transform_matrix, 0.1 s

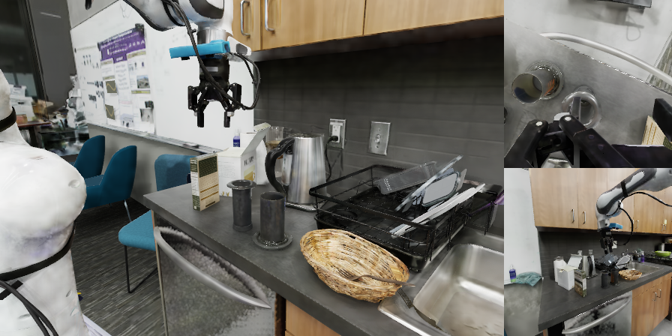R 428 -12 298, -18 -6 -98, -14 99 -3, 73. Camera -143 -478 388, 82 51 -27, 52 -85 -1
matrix: -0.974 -0.142 -0.176 0.428 -0.133 0.989 -0.060 -0.012 0.183 -0.035 -0.983 0.298; gripper: 0.073

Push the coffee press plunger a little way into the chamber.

matrix: -0.979 -0.163 -0.122 0.454 -0.157 0.986 -0.055 -0.038 0.130 -0.034 -0.991 0.274; gripper: 0.066
